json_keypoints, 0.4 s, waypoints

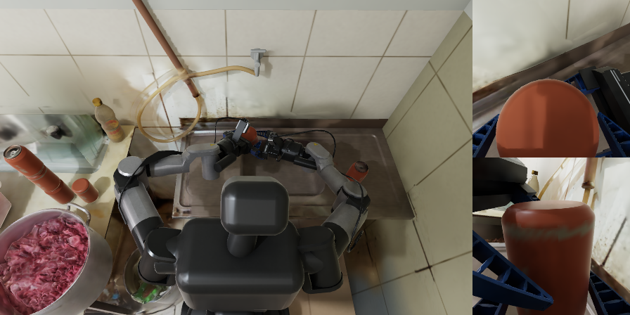R 538 -48 290, 36 93 -7, 91 -33 25, 73. L 531 -45 326, 74 -53 -41, -58 -82 0, 101. Camera -190 9 1264, 55 0 -84, 0 -100 0
{"right": {"points": [495.3, -159.8, 298.9, 495.9, -32.8, 278.3, 580.1, -63.1, 301.9]}, "left": {"points": [442.3, 18.0, 375.4, 496.6, -94.4, 325.8, 566.2, 4.2, 325.4]}}

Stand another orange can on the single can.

{"right": {"points": [494.8, -159.3, 298.7, 505.6, -36.0, 281.2, 569.3, -58.9, 299.0]}, "left": {"points": [444.9, 16.7, 373.6, 500.1, -94.3, 324.0, 567.8, 1.0, 324.1]}}
